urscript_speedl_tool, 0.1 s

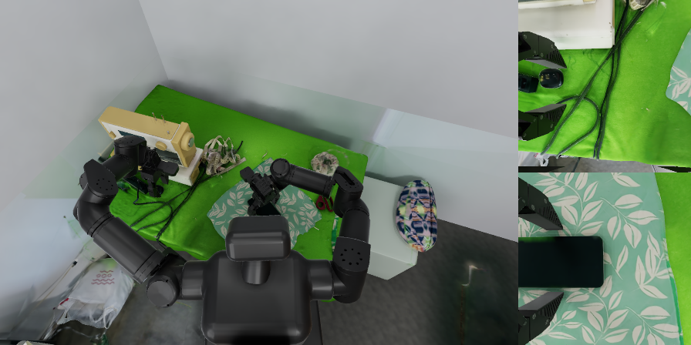R -10 1266 526, -1 100 -1, 80 1 60, 99. L -458 1193 598, -5 100 -5, -31 -6 -95, 62. Camera 1275, -2 87 49, 100 2 0

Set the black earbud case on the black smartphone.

speedl(in_tool([0.004, 0.004, -0.082, -0.02, 0.02, 0.00]), a=5) # right
rq_move(19) # right
speedl(in_tool([-0.103, -0.052, 0.075, 0.25, -0.35, 0.31]), a=5) # left
rq_move(108) # left
